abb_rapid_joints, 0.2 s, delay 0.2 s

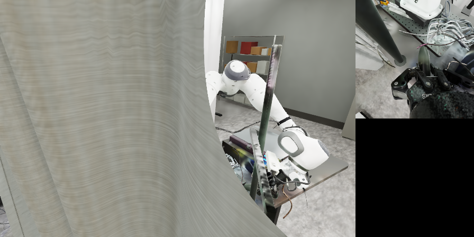R joints 23 -56 115 -127 51 100 -37, -280 230 57, 36 -44 -82, -71 -70 7, 40. Camera 404 704 728, -42 -83 -38, -89 45 0
MoveAbsJ [23.5,-56.2,115.2,-127.3,51.4,99.6,-36.6], vmax, fine, tool0;
g_MoveTo 39.8;

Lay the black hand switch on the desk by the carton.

MoveAbsJ [25.3,-56.2,117.6,-129.2,56.1,104.0,-39.3], vmax, fine, tool0;
g_MoveTo 0.1;
